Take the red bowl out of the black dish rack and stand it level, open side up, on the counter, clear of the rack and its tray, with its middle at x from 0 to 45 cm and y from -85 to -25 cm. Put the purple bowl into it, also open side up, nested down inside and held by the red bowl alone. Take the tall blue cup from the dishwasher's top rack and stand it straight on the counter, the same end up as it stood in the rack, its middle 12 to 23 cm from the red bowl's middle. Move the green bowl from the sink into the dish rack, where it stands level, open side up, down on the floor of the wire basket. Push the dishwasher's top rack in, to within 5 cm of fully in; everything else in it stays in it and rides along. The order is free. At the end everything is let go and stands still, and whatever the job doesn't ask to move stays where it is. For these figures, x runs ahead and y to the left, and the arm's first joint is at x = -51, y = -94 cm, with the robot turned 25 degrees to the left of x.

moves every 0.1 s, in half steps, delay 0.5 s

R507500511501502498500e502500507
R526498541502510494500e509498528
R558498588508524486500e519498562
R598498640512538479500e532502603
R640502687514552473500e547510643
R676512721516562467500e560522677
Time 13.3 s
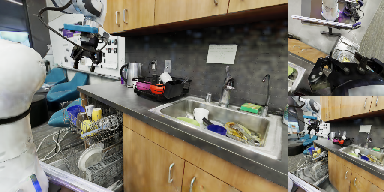C516 R431519412481594473405489528088e416425318

R639516671510548475500e550522645
R658528684511552473500e556540660
R682536701518560468500e564560669
R645524658514548476500e550550633
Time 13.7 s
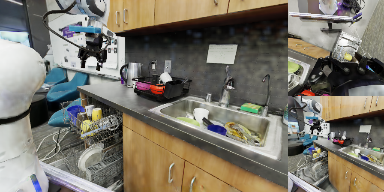C516 R440518427486598483409494541088e418426326

R669536670517552473500e558572644
R690548679522558469500e564592650
R650536642519546474500e551578618
R660550642521546474500e556596622
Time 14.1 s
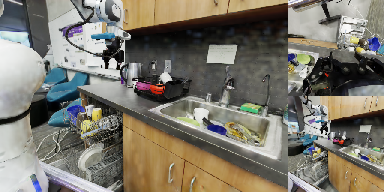C516 R463521453497600495424501565088e425429345

R665554643523548472500e558610619
R672556644528550469500e561622616
R659558631527544473500e558626606
R630554607523534478500e549616586
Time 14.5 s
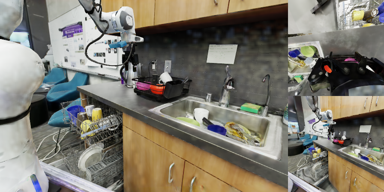C516 R484526473509600503441502580088e432437361

R593538580517524483500e535590562
R555518552510514488500e523560539
R532502534506508492500
R519494521504506495500
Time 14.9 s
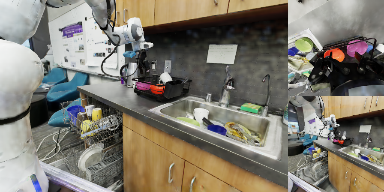C516 R507533491523596512461498592088e439449376

R516492513
R514496508
R512500504
R510504503
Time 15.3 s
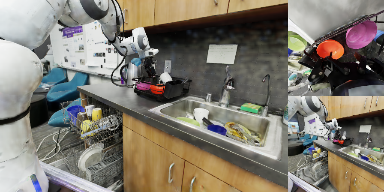C516 R519540501532593516471493596088e444460384

R507504501
R503504500
hold
R497498497
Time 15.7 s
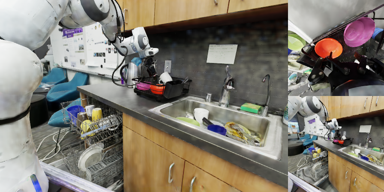C516 R520539503533593518472492596088e444461385

R495498496
R495498496
R495498496
R497498497
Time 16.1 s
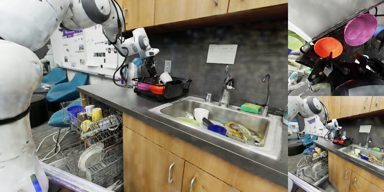C516 R522540503534592517473492596088e445463386

R497498497
R497498497
R496498499
R497500497500498500460
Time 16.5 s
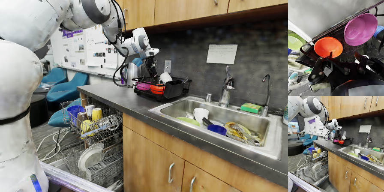C516 R522540503534592517473492596088e445463386

R498500499500498500460
R503508500500498500460
R504516501500500500460
R509524502500500500470
R512532504500500500480
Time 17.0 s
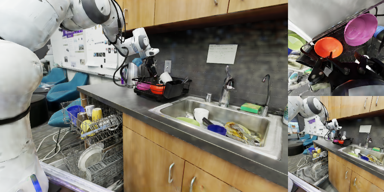C516 R521540503534592517473492596085e445463386

R519544508500500500490
R521548512
R525546517
R523540519
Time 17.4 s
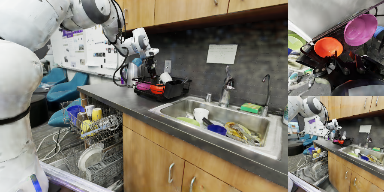C516 R521540503534593517473493596050e445463386

R521534522
R520528523507498498500
R520524523507496498500
R518522522507496498500
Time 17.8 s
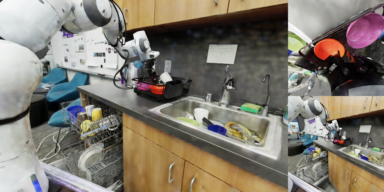C516 R523546502534593514474495596035e446466387

R518522522507496498500
R515520523507496498500
R514516521507496498500
R512512520506496499500
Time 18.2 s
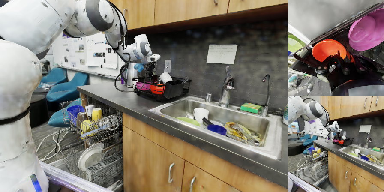C516 R524550503534593513474495597035e447469389

R511508519506496499500
R511506519506496499500
R509506518506496499500
R509506515506496499500
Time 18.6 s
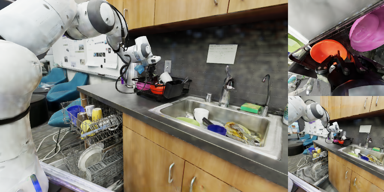C516 R525552503534593514474495597035e448470389

R507506513506496499500
R505506509
R502502507
hold
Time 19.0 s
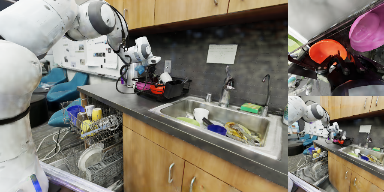C516 R526552504534593514474495596035e448471390

R496498502
R497498500
hold
hold
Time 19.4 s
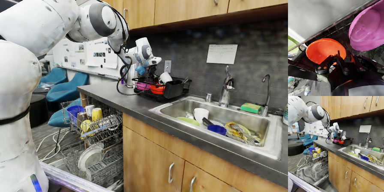C516 R527553505535592516473493596035e449472390

hold
hold
R500500497500502500464
R500500497500502500464
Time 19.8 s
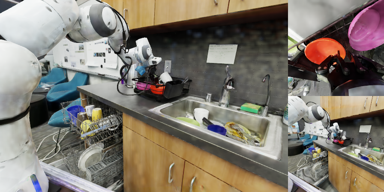C516 R527553506534592517472492596035e449473390

R500500497500502500467
R500500497500502500477
R500500497500502500485
R498502496498502499485
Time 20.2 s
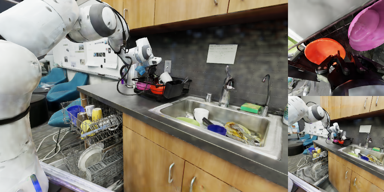C516 R527553506534593517472492596034e449473390

R498502496498502499485
hold
hold
hold
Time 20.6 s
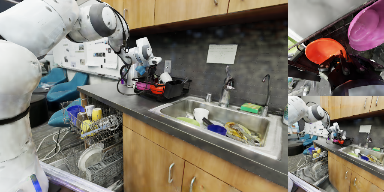C516 R527553506534592517473492596015e449473390

hold
R496476499
R493452502
R488410506496496499490
R481374511491492498490
R476368511488486496488
R473376511487484494492
R460402496485482493493
R451420481485480490493
R438444463482478491493
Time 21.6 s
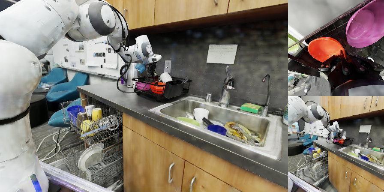C516 R526547506535592517473493596010e448471390

R426460445480476489493
R419470432478476490493
R415480424479476491493
R415486421482478491493
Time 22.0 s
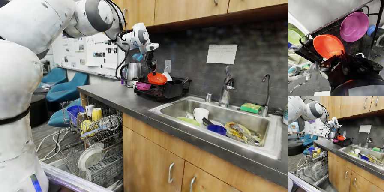C516 R521530508535592515467497594007e445468389

R416490419485478490493
R419498422485478490493
R418504424486478489493
R420508428488478490493
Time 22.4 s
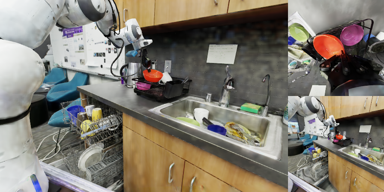C516 R511526505538592512459505591007e440459385

R422516432489478488493
R425524437489478488493
R433536446490480490493
R440548454492480491493
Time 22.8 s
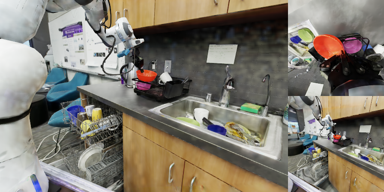C516 R498526496541591507451515586007e433449379

R452560467492482491493
R463568476492482491493
R472572487492482491493
R477576497493482489493
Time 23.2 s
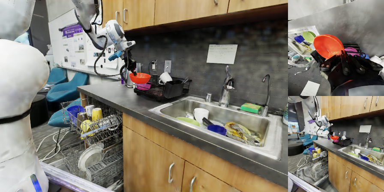C516 R486531488544590504444524580007e428443373

R483576505495482491493
R490556510496486492493
R494548513499488494493
R499538514501492496493
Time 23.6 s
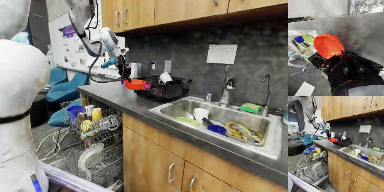C516 R478544481546589501439531572007e425442372

R500534516502492494493
R500530516502494494493
R500524516502494494493
R500518516503494497493
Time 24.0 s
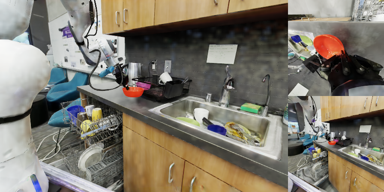C516 R475556480549587501435536567007e425444375

R502514517503494497493
R503510515504494495493
R503510515504496495493
R503510515504496495493
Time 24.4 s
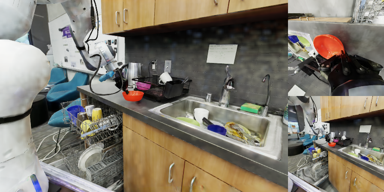C516 R475562480549587500435537566007e425446377

R502508514504496495493
R503502515504494495493
R502502514503496497493
R502502514503496497493
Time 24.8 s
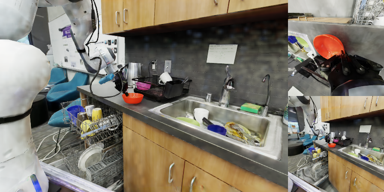C516 R475565480549587501434537566007e425448378

R502502514
R502502514
R502502514
R502500514
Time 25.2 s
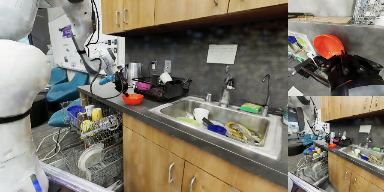C516 R475566480550587501434537566007e425448379

R501500511
R501500508
R501500508
R501500506
R501500506
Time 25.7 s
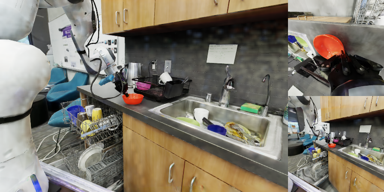C516 R475566480550586501434537565007e425448379

R502500504
hold
hold
hold
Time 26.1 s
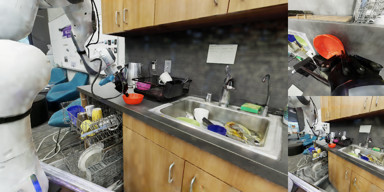C516 R475566481551586502434537565007e425448379

hold
hold
R498500499500500500525
R498500499500500500525
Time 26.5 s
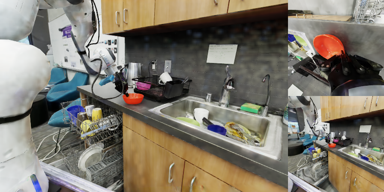C516 R475566482551586503434537565007e425449380

R500500497500500500524
R500498500500500500515
R500494500500500500506
R500494500
R500494500
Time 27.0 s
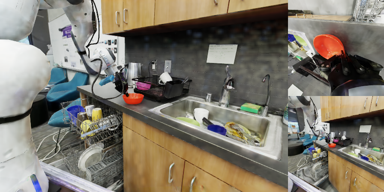C516 R475566482551586503434537565012e425449380

R498496499
R500496497
R500496497
R500498497
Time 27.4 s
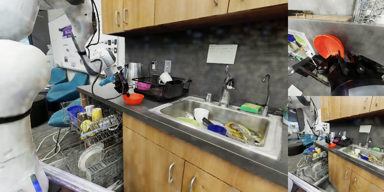C516 R475567482551586503434537565032e425449380

R500498497
R493472497
R484446497
R489420501502498507500
R494404501504498511500
R522394508508496525500
R548390513514494534500
R567406518515492538500
R574422526517490537500
R572450532516490534500
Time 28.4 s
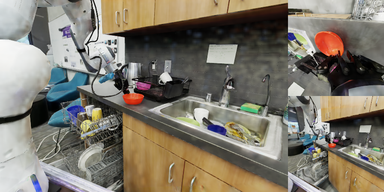C516 R474560484551586505433535566032e425447378

R568468540518488532500
R570484546518488532500
R575496553519488531500
R579504556519490531500
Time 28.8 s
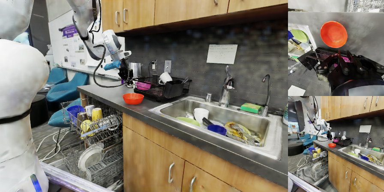C516 R482544487538592512429520568032e429442371

R559508548515492523500
R552510544512492520500
R541510541511492519500
R535508539509492518500
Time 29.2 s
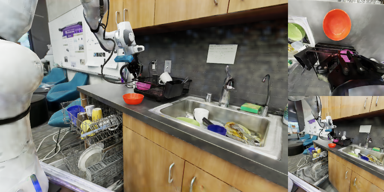C516 R493537490523595521425503566032e436442369

R533508532507492516500
R530508527506494515500
R522506523504494514500
R518506519504494514500
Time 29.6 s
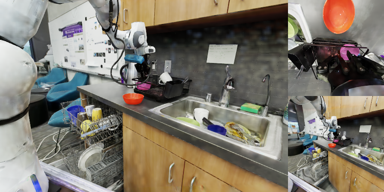C516 R504536494513595529424490565032e443447372

R515506517504494514500
R515506517504494514500
R516506515503494513500
R513506513504494511500
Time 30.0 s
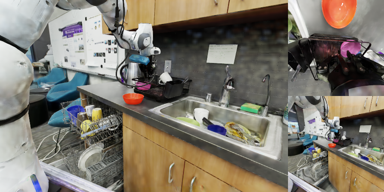C516 R509537498508594533424484563032e448451374

R507506511502494510500
R501506508501494508500
R497504507501494508500
R495504506501494508500
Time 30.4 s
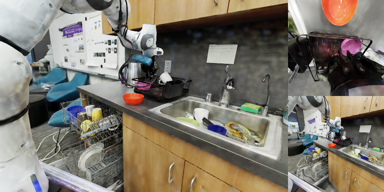C516 R512537499504594534424480563032e451453375

R496504505502496507500
R500504503501496506500
R502504501
hold
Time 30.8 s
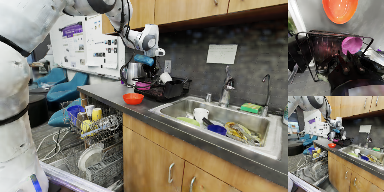C516 R514537500503594535424479562032e452455376

hold
hold
hold
hold
